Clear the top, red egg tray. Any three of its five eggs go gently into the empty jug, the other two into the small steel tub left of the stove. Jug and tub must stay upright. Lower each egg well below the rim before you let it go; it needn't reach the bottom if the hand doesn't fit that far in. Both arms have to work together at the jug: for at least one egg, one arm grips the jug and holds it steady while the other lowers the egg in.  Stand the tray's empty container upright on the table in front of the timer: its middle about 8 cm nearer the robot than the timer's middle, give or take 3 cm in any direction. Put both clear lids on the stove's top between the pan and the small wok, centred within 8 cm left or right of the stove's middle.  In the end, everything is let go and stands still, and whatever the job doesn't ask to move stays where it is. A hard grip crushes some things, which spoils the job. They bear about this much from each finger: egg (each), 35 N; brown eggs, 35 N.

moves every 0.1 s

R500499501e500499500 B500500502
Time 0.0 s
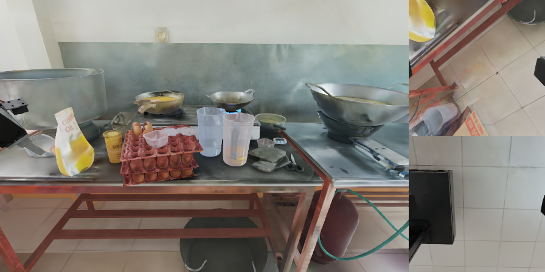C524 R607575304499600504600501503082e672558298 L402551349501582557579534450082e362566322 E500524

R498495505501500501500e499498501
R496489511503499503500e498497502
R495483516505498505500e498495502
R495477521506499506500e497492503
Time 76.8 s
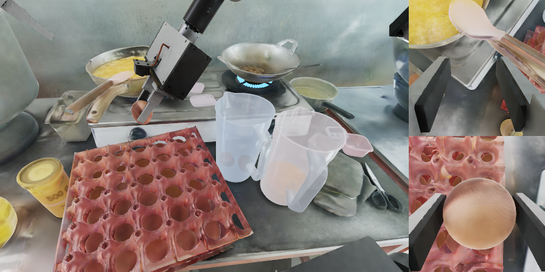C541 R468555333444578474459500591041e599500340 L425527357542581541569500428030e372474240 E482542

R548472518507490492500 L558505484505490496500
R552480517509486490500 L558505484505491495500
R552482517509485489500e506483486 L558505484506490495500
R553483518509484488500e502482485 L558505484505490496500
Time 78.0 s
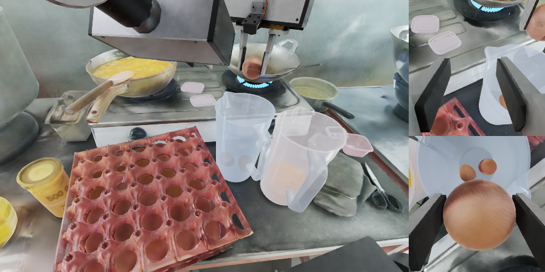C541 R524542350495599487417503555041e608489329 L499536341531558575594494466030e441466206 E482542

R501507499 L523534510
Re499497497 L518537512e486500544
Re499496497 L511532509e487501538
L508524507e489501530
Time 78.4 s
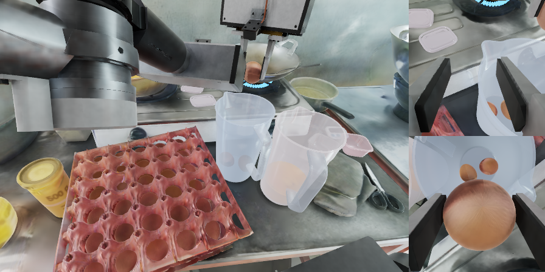C541 R524544350495599486417504556041e609489329 L504547346530557577594494467030e439466218 E482542

L502511503
L500503500
hold
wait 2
L504504504500500500495
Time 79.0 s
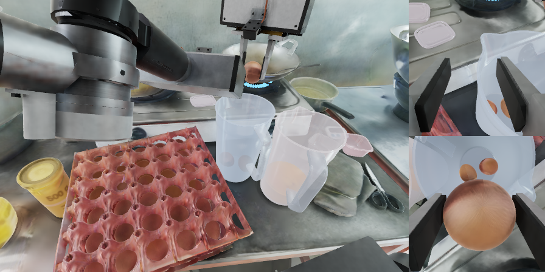C541 R524544350495599486417504556041e609489329 L504549346530558576594494467030e437466222 E482542

L507509507500500500495
L507516507499500500493
L507519508499500500494e485506534
L505519506e486506531
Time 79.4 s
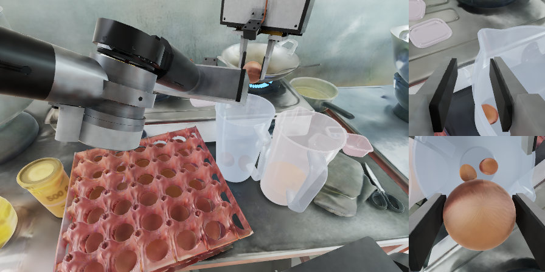C541 R524544350495599486417504556041e609489329 L507556350530558576594494467021e434469233 E482542

L503518503
L502515503
L501513503e486506523
L501508501e487504518
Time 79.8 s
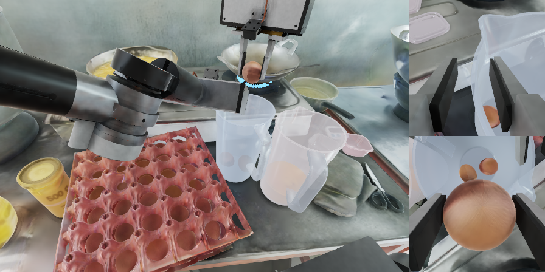C541 R524544350495599486417504556041e609489329 L508560351530557576594495467021e431471240 E482542

L502503499
hold
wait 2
L500500500500500500495
L500500500500500500495
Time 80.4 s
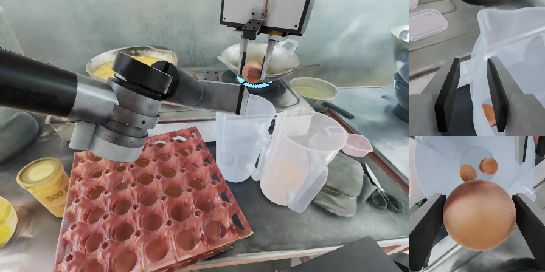C541 R524544350495599486417504556041e609489329 L508562351530558576594494467017e429471242 E482542

L500499500500500500492e481504517
L500500500500500500495e475506523
L501501499499500499495
R500499500 L499500500500500500495
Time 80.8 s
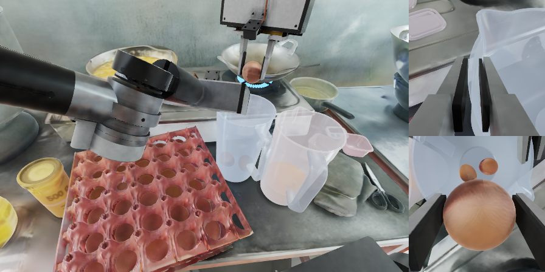C541 R524544350495599486417504556041e609489329 L509561351531558575594493467007e425472246 E482542

L499499501501500500495e478508522
L499499501500499500495e473511527
R500507498
R501514496
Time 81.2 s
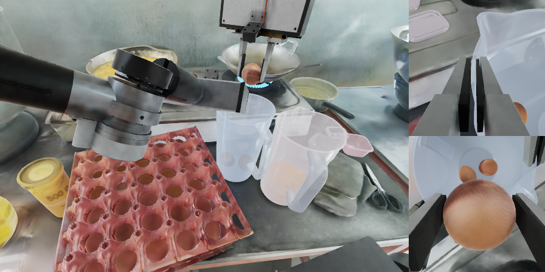C541 R524545349495599487417503555041e609489329 L508561351530558576594494467003e420474252 E482542

R502525494 Le481510519
R502535493 L499499500501500500506e478512523
R501539492
R500540493
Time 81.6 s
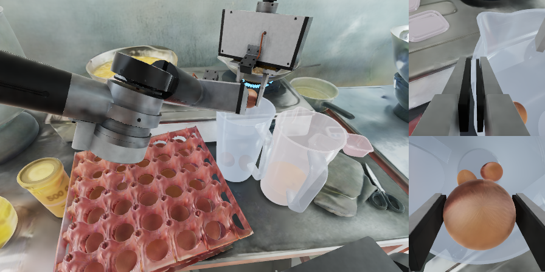C541 R524560346495599487417502555041e613493332 L508561351530557576594494467003e416476256 E482542

R500535495 Le486510516
R500530495 Le483512519
R500524496e500503503
R500520497e498501501
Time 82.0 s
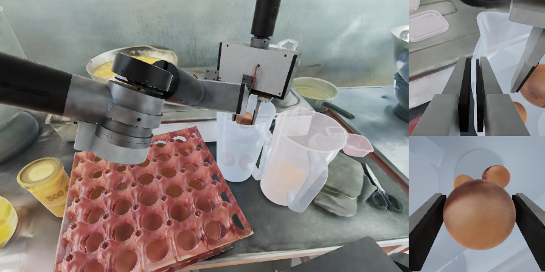C541 R524573345495599487417503555041e614496334 L508561351530557576594494467003e413479260 E482542

R500516498
R500513498 Le487512516
R500507499 Le488511515
hold
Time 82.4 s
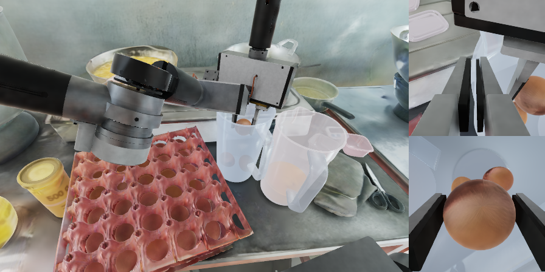C541 R524577344495599487417503555041e614497335 L508561351530557576594494467003e410481263 E482542

hold
hold
hold
hold
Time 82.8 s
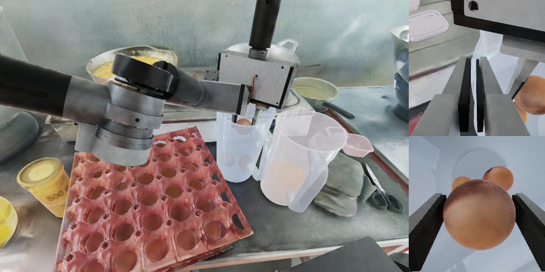C541 R524577344495599487417503555041e614497335 L508561351530557576594494467003e410481263 E482542

hold
R500500500500500500514
R500500500500500500510
hold
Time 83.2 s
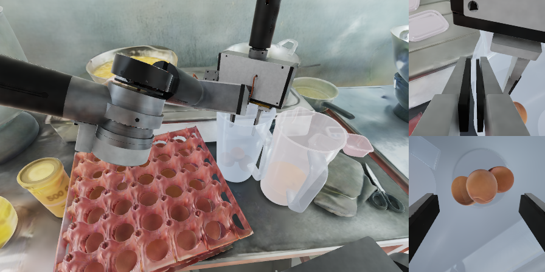C541 R524577344495599487417503555052e614497335 L508561351530557576594494467003e410481263 E482542

R500499500
R500491501
R501484502
R501468505
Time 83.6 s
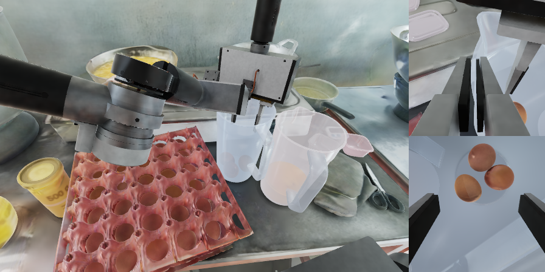C541 R525572345496599486417504556052e614495333 L508561351530557576594494467003e410481263 E482542

R501454507
R501447508
R501444508
R501453507
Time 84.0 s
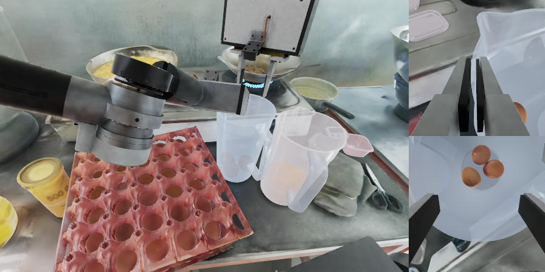C541 R526550348496599486417504556052e611489329 L508561351530557576594494467003e410481263 E482542

R501462506
R500474504e491488490
R499483503e493491492
R500491501
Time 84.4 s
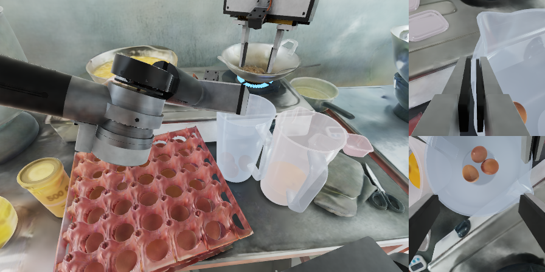C541 R525539349495599487417503555052e609485325 L508561351530557576594494467003e410481263 E482542

R500498500
hold
hold
L500500500500500500540
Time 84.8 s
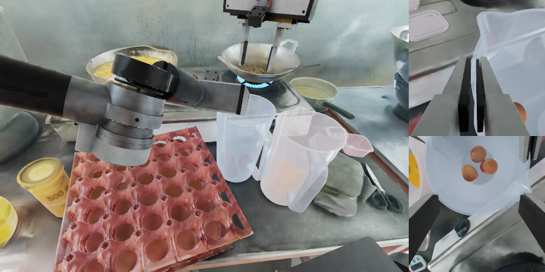C541 R525539349495599487417503556052e608485325 L508561351530557576594494467015e410481263 E482542

L500500501499500500540
L500500500500500500522
L500500500500500500507e493508510
L499493498e489507508
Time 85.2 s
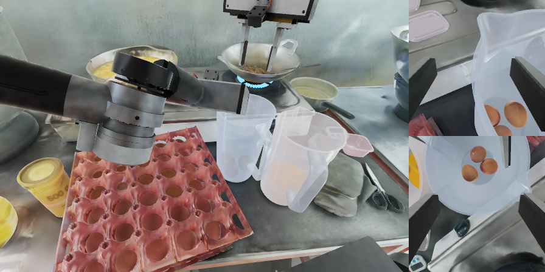C541 R525539349495599487417503556052e608485325 L508561350530558576594494467049e408482264 E482542

L500486496
L498474494
L496466491
L493460483
